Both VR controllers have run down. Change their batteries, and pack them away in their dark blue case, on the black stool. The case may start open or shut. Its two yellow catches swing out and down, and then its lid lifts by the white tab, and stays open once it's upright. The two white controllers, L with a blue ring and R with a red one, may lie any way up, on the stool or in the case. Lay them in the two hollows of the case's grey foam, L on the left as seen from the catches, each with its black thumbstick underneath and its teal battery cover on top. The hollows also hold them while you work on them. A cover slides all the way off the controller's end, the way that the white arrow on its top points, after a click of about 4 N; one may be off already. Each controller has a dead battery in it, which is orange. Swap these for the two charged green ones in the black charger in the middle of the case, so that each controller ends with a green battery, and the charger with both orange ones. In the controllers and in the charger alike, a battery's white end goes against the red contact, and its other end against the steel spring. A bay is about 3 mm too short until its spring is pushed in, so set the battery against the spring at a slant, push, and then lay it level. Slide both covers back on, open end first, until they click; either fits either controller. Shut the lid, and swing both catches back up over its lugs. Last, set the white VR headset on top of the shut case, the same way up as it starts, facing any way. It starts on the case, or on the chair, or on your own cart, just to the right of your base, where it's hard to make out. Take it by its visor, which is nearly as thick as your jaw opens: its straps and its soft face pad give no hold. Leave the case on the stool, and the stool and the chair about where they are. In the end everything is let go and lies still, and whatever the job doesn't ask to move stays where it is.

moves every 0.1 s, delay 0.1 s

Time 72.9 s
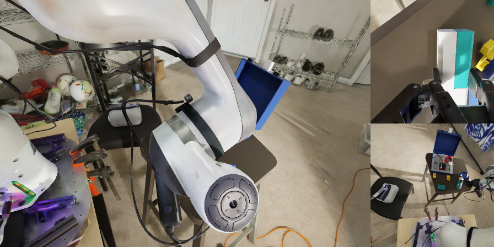C540 R512617334495575567486434573040e441476310

R501500504
R501500504
R501500503
R501500503
R500500503
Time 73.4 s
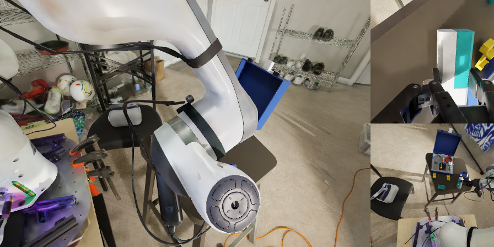C540 R512617335495574567486433573040e442477310

hold
hold
hold
hold
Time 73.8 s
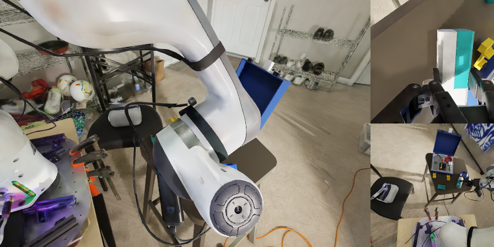C540 R513617335494573568486432572040e442477309

hold
R499500500500500500514
R499500500500501500514
R499500500500501500514
